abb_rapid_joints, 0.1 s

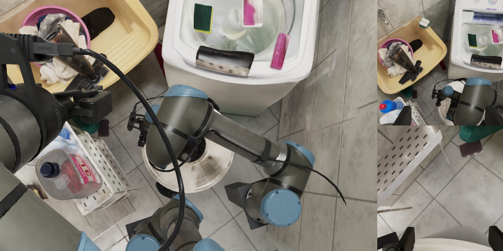R joints -42 -161 -104 9 106 -11, 442 180 490, -3 37 -93, 87 -45 -21, 88. L joints -64 -78 -41 -130 71 42, 358 151 1530, 46 -16 -87, -34 -94 0, 87. Camera 184 20 1970, 15 -5 -99, -31 -95 0
T_ROB_R: MoveAbsJ [-42.1,-161.2,-104.1,8.7,106.3,-11.2], vmax, fine, tool0;
T_ROB_R: g_MoveTo 87.6;
T_ROB_L: MoveAbsJ [-63.8,-78.2,-40.8,-130.0,71.1,42.5], vmax, fine, tool0;
T_ROB_L: g_MoveTo 87.0;

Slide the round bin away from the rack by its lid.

T_ROB_R: MoveAbsJ [-42.3,-161.2,-105.1,9.1,106.2,-11.4], vmax, fine, tool0;
